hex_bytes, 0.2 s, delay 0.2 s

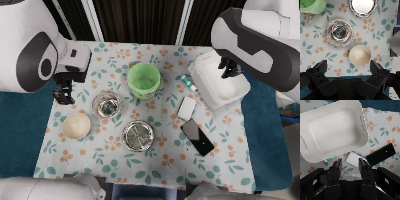R 281 580 354, 0 100 -7, 11 -7 -99, 34. L -227 550 258, -1 100 -5, -9 -5 -100, 85. Camera 838, 2 93 37, 100 -2 0

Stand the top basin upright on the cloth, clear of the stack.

84669484B7D980175D988800800800800800800002
